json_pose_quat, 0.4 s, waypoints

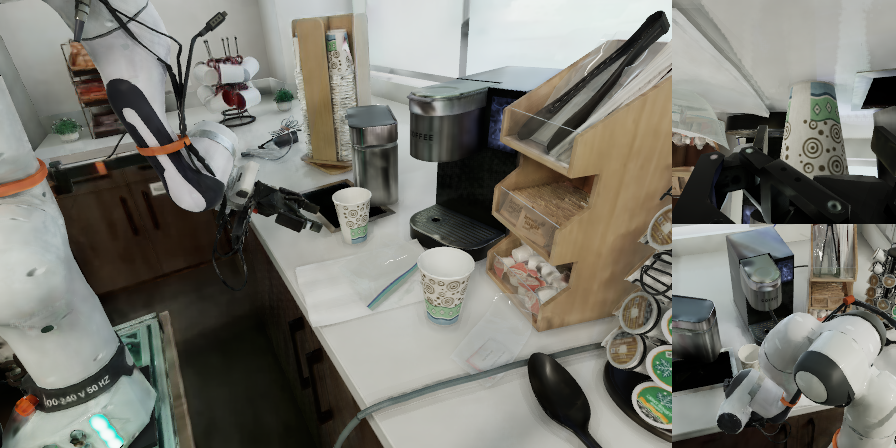R 474 179 69, 80 -30 -52, 34 94 -2, 88. Camera 192 -551 488, 35 80 -49, 89 -45 -10
{"arm": {"position": [0.474, 0.179, 0.069], "rotation": [0.481, 0.148, 0.859, -0.092], "gripper": 0.088}}

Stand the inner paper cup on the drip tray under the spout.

{"arm": {"position": [0.480, 0.183, 0.073], "rotation": [0.492, 0.153, 0.852, -0.091]}}
